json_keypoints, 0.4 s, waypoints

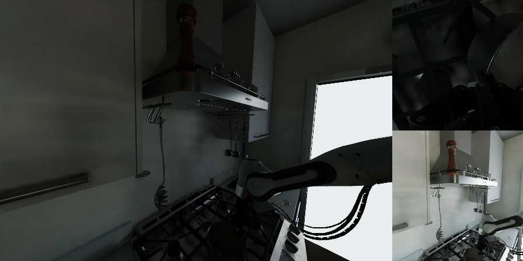R 474 218 159, -1 21 -98, -6 97 22, 7. Camera 94 637 677, 89 -45 -9, -45 -89 2
{"arm": {"points": [476.2, 192.7, 276.6, 475.2, 205.1, 156.5, 473.6, 231.8, 162.4]}}

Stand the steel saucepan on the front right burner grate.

{"arm": {"points": [473.7, 193.3, 284.2, 474.0, 209.2, 164.9, 472.7, 228.7, 169.1]}}
